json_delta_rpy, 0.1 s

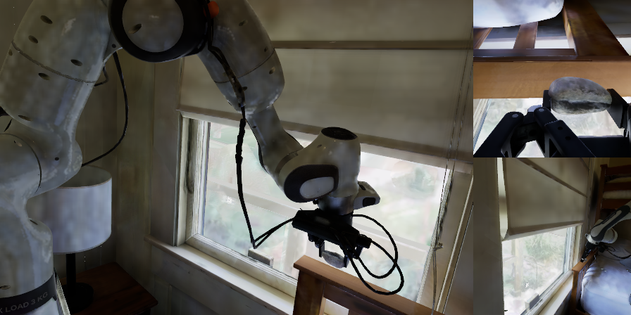R 633 -198 162, 33 9 -94, -26 97 0, 59. Camera -21 -592 560, 61 76 -22, 79 -61 9

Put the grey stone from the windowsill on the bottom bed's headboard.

{"arm": {"position": {"x": 0.6, "y": -2.9, "z": -0.3}, "grip": 0.22}}
